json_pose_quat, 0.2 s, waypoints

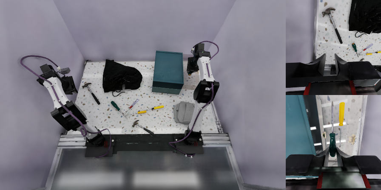R 500 -367 150, 44 -6 -90, -14 -99 0, 26. L 287 475 203, 42 -2 -91, 19 -98 11, 30. Camera -173 12 964, 49 0 -87, -1 -100 0
{"right": {"position": [0.500, -0.367, 0.150], "rotation": [0.017, 0.972, -0.070, 0.225], "gripper": 0.026}, "left": {"position": [0.287, 0.475, 0.203], "rotation": [0.033, 0.971, 0.105, 0.213], "gripper": 0.030}}

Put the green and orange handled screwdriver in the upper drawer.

{"right": {"position": [0.503, -0.368, 0.128], "rotation": [0.013, 0.974, -0.066, 0.218], "gripper": 0.000}}
